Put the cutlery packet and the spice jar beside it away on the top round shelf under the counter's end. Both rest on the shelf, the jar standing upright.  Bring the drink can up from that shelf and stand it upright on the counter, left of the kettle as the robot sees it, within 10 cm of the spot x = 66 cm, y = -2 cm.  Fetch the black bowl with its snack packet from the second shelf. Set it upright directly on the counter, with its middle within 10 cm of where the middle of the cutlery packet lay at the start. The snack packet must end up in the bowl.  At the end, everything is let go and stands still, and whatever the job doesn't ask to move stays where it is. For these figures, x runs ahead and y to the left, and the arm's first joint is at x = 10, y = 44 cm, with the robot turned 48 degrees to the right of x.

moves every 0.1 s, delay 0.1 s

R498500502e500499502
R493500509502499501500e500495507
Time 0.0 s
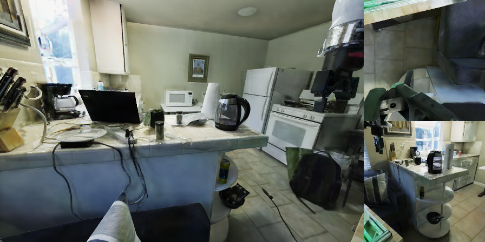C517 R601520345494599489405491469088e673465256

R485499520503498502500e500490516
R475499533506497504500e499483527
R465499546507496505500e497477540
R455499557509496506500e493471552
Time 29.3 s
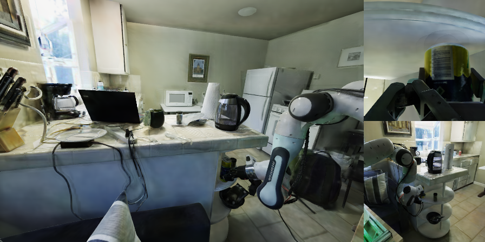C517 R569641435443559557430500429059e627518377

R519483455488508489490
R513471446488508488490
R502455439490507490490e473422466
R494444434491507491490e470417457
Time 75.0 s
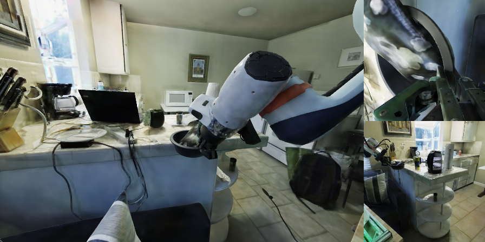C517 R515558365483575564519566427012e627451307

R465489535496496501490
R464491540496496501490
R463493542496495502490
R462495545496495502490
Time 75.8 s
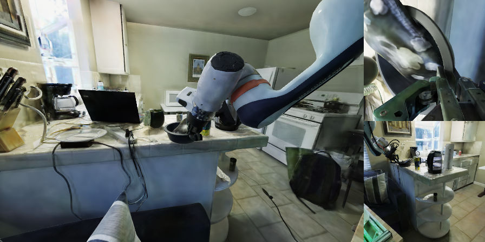C517 R507555388484576563524565428012e619455318

R466499537497495504490
R466500536497495504490
R467500536497494504490
R469503535497495504490
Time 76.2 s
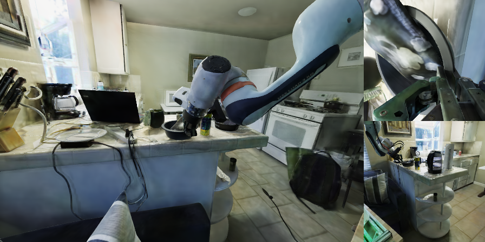C517 R502556400483577562525564428012e615459324

R471505532497495504490
R472506527498496504490
R474504521498496504490
R476503518498496504490
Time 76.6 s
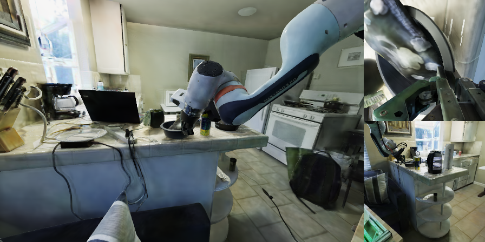C517 R500559406482577561525563427012e612462328

R477502516499496503490
R478501515499496503490
R479501515499496504490
R479501515499496504490
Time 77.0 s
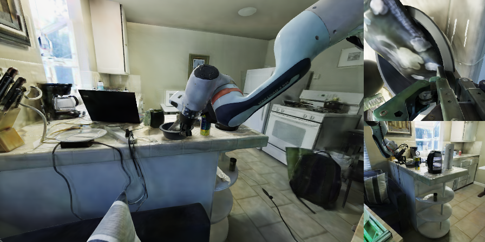C517 R499562408483578560525563426012e610464331

R480501516500496504490
R481502514500496503490
R482501512499496503490
R482501510499496503490
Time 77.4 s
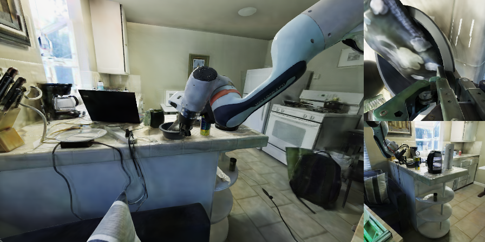C517 R498562410482577561525563427012e609465332

R483500508499496503490
R484500508499496503490
R484500507499496503490
R486500507499496503490
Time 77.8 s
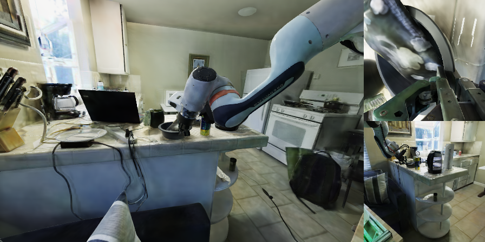C517 R497562411481577560525563427012e609465332

R490499505499498502490
R494499502
R497499500
R499499498
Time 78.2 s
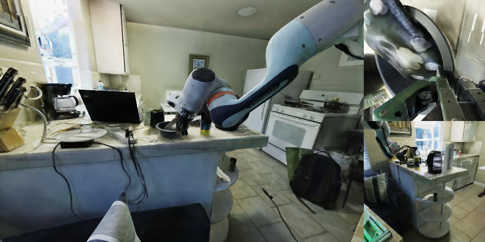C517 R494562413478577560526564428012e608467334

R501500497
R501500497
R501500497
R501500497
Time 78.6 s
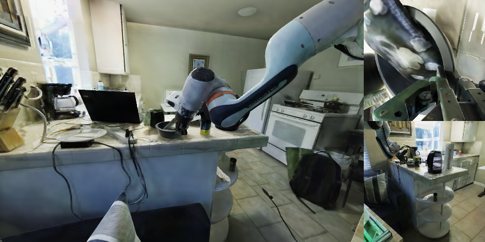C517 R494562413478577559526563427012e607467334

R501500497
R502500497
R502500497
R502500497
R502500497500500500527
R502500497500500500527
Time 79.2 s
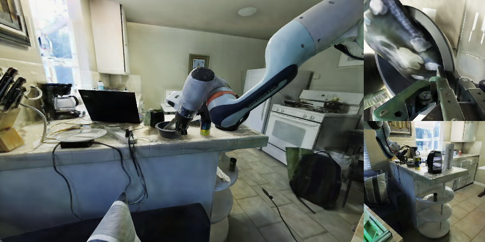C517 R493562413478577559526563427012e607467334

R502500498500500500526
R502499499500500500517
R502498501501500500508
R502497501
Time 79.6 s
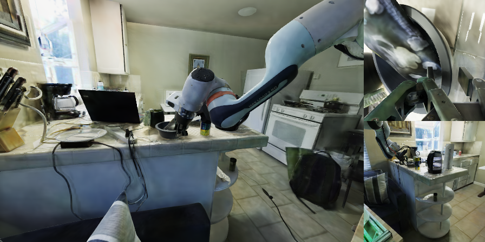C517 R493563412478578559526563427038e607467334

R502498501
R502498501
R501499501
R501499502
